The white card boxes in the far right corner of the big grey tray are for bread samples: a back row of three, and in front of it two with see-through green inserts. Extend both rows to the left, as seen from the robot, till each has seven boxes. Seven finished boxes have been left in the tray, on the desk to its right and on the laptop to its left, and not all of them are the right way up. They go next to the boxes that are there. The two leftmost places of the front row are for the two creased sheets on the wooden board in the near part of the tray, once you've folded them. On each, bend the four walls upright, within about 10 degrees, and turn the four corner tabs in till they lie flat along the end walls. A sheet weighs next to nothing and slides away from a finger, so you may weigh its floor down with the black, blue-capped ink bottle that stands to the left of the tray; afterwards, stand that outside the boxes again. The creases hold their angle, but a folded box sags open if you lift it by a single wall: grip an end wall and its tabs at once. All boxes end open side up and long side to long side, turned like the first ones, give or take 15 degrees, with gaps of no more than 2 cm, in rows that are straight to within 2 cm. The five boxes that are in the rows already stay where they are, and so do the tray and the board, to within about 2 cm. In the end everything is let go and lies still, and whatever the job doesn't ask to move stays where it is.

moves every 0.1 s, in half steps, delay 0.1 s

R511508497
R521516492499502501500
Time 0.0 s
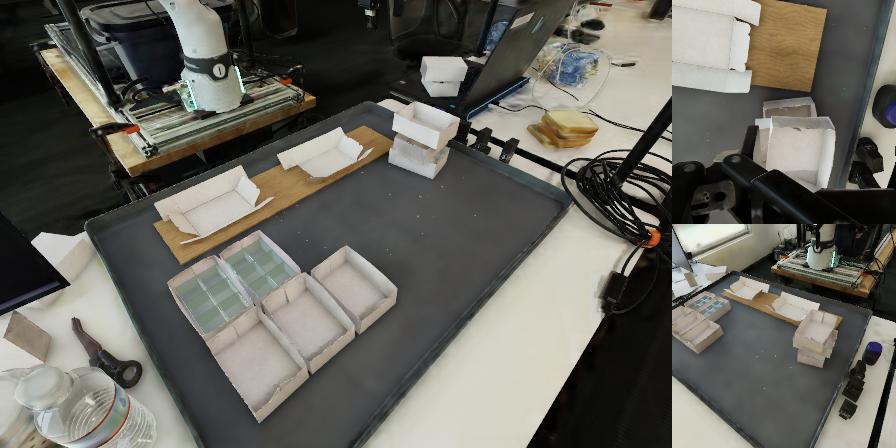C546 R523549441504600506564493576088e418443486

R554538479497504503486
R586556464495506503486
R620580450495510503475
R644598441495512506485
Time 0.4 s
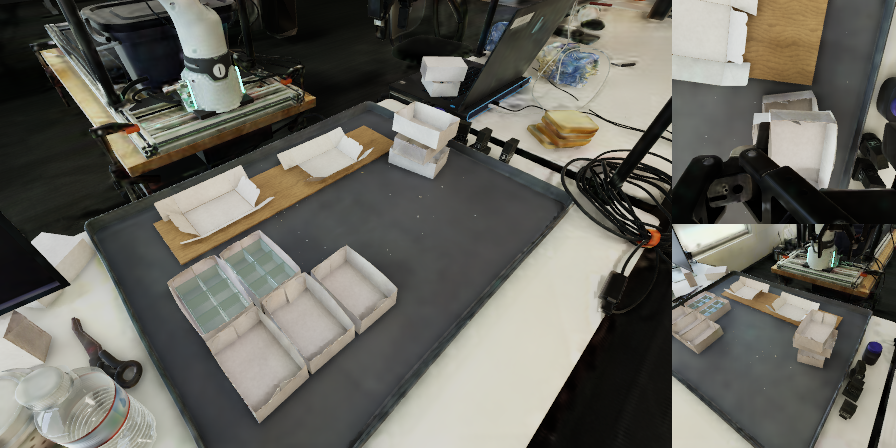C546 R529553439503600504565495576074e424444482

R650602438495512506472
R648598440496510504482
R621576452497508503478
R596554465499508501485
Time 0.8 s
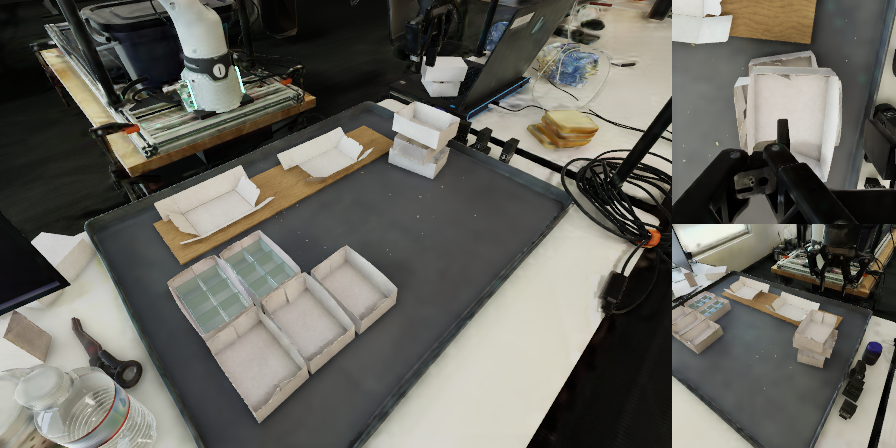C546 R546567432501600501569499573048e442450468

R564526477499506501495
R540506485
R522496490
R510492495
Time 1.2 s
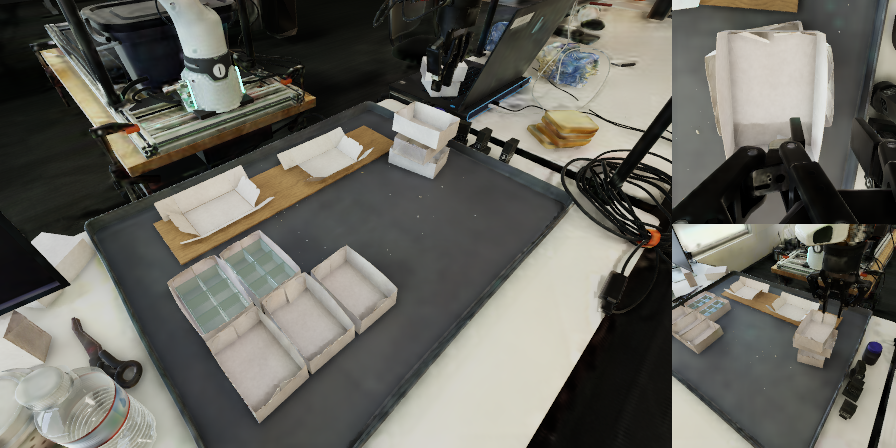C546 R555573429501600502570498571037e451456462

R504492496
R500496497
hold
hold
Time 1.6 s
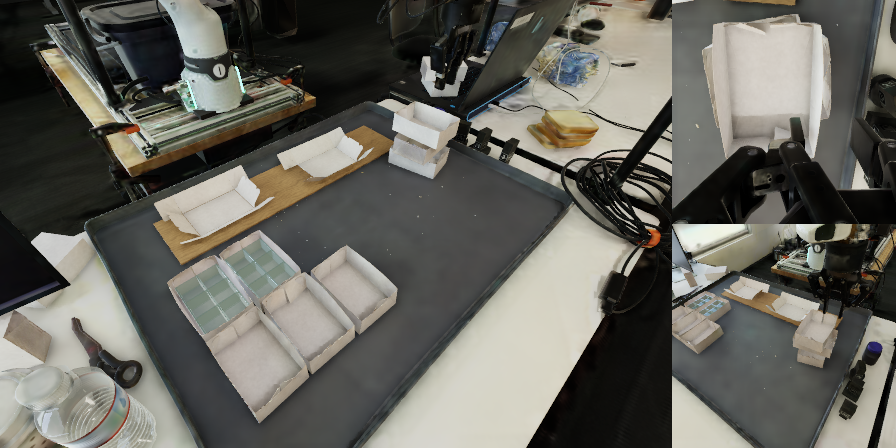C546 R557572428501600500571499571037e452457462

hold
hold
hold
hold
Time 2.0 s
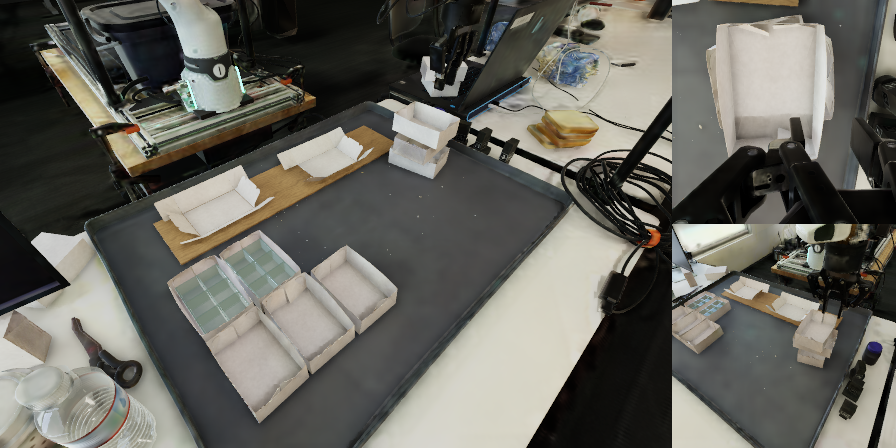C546 R556572428500600500571500570037e452457462

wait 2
R500518503
R499538504
R499568507
R500592508499498499500
R503594508
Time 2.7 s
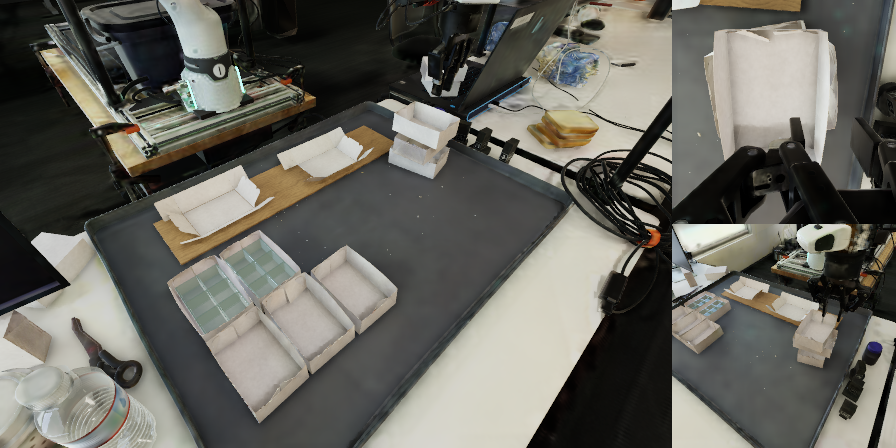C546 R556577429498600501571501571037e454458461

R503588508
R503560505498500493500
R503536503498500493500
R503514500498500493462
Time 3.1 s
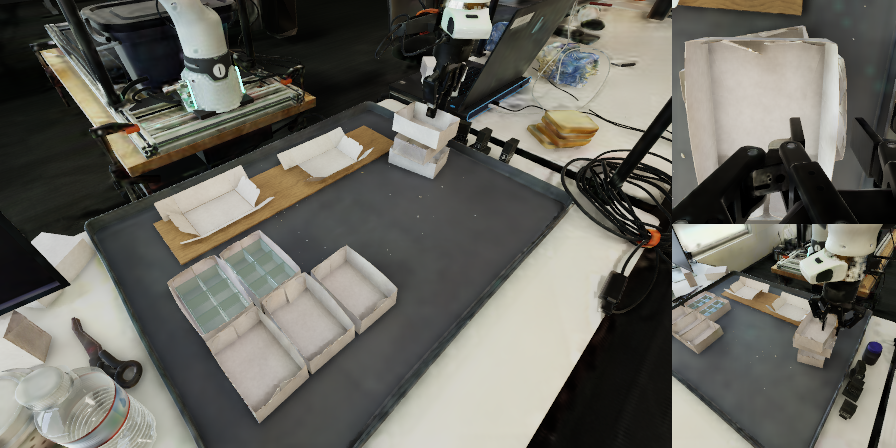C546 R556590430497600501570502571037e459463458

R500504500498500493462
R501500501498500493466
R500500500498500493477
R500500500498500493487
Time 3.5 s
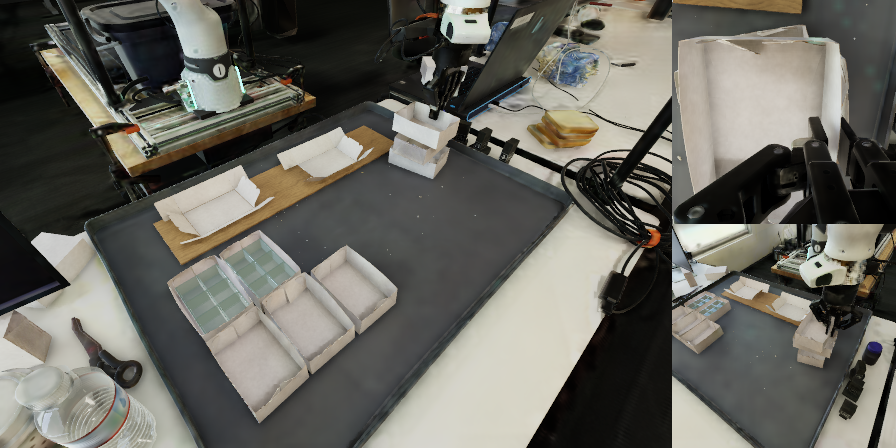C546 R556591430497600501570501571008e460463458

hold
hold
R493500502
R493500502
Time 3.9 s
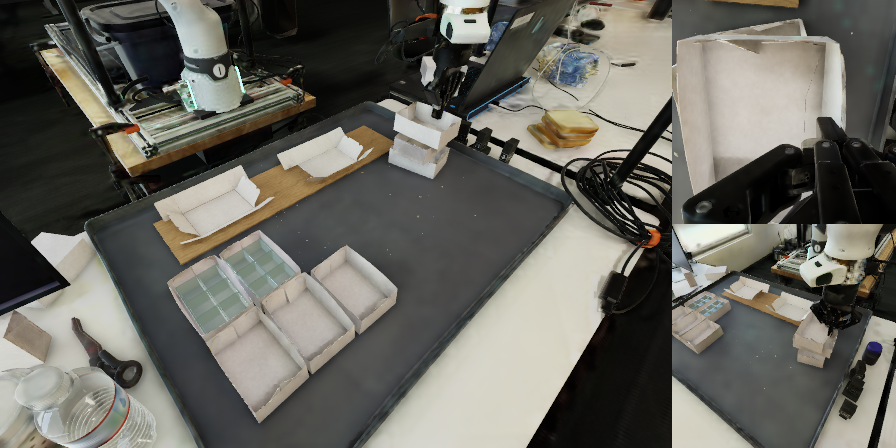C546 R557591430500600500570500571002e459463458

R493500502
R493500502
R495500503
R496486502
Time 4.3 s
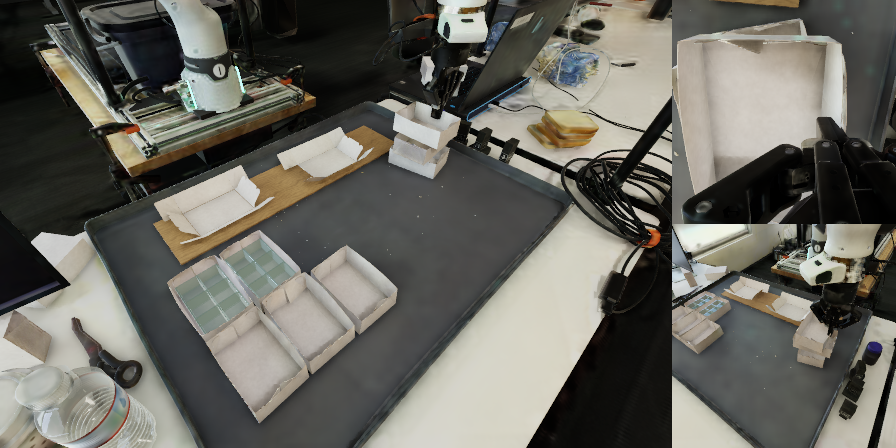C546 R557591430501600500570500571002e459462459

R496472502
R497456500
R500442500
R499448501
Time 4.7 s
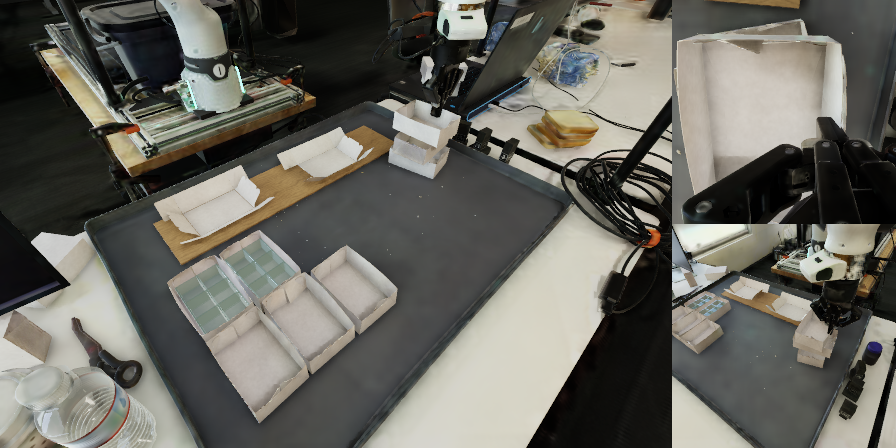C546 R556589429501600499570500571002e458461459

R496462504
R496476507504500504498
R498486509506500505498
R498490509506500505498
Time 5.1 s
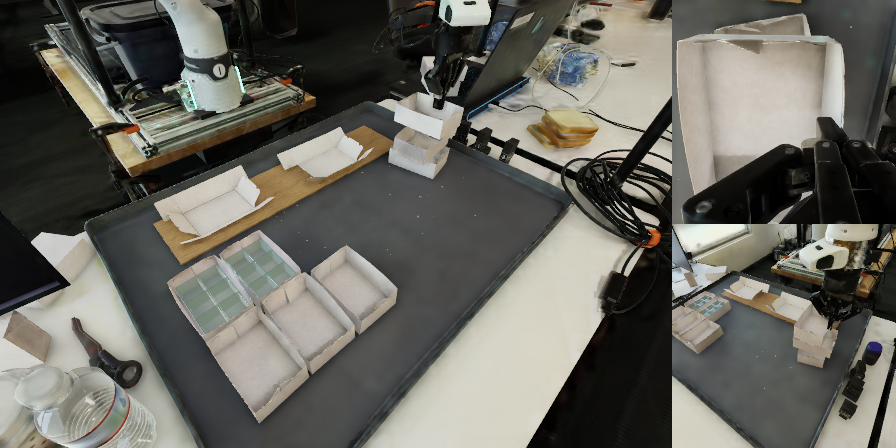C546 R556585429502600498570501571002e456460460

R500488508504500504498
R505488507
R507488504
R507492498
